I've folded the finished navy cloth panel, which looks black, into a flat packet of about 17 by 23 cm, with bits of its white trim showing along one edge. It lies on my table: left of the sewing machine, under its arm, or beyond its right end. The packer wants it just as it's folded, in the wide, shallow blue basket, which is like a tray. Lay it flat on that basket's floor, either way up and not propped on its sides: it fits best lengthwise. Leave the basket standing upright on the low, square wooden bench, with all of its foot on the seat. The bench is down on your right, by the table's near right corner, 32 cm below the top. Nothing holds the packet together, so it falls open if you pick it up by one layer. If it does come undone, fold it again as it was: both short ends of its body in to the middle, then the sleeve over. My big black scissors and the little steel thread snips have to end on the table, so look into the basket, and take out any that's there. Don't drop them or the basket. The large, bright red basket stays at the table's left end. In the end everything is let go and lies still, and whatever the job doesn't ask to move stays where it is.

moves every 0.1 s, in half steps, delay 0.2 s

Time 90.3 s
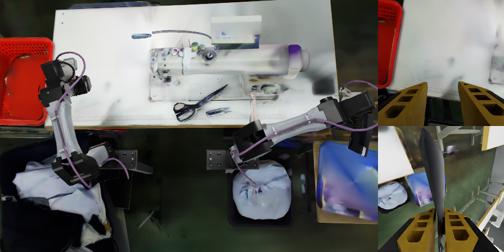C578 R621796304557582491579442478009 L375793348496589545599499511043

R534576485501490509492
R536576486502490507492
R546584479502490507492
R535578482504490508492
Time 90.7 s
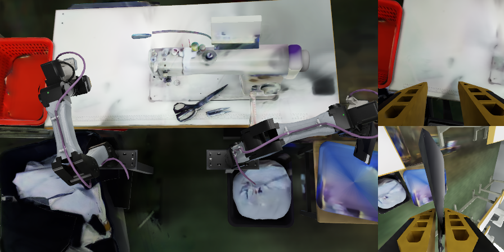C578 R628804298556582488579443478009 L375793348496589545599499511043

R533580481504490508492
R534578484505490506492
R543586478503490505492
R532578485505490506492
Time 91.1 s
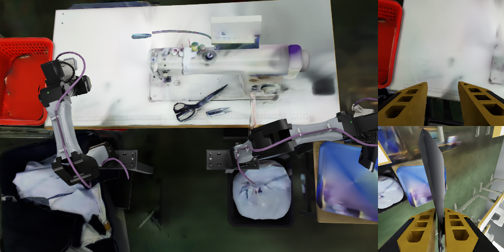C578 R635813292555582485579443478009 L375793348496589545599499511043

R533576483503488505492
R535574482504488501492
R543584476504488501492
R533574483505488504492
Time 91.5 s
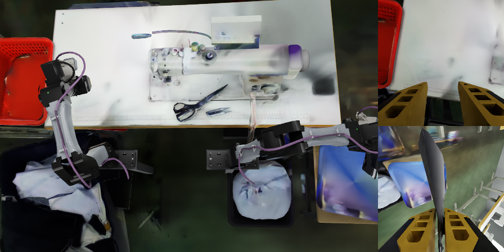C578 R641822287554582483580443479009 L375793348496589545599499511043

R533574481506488502492
R539568483505488497492
R549572478504488495492
R541562483505488497492
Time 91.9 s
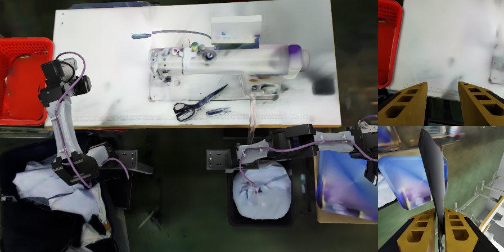C578 R646832281553583481580444479009 L375793348496589545599499511043

R543560482506488495492
R548558481505488491492
R556566476505488491492
R541560482506488494492
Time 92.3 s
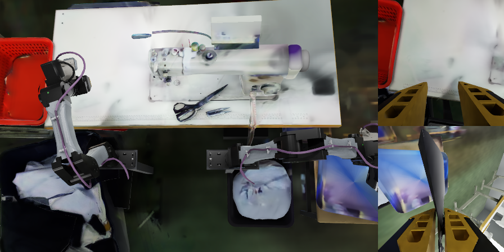C578 R651841275554581479579442480009 L375793348496589545599499511043

R540564481504488493492
R542562480505486491492
R549568478504486489492
R540560481505486491492
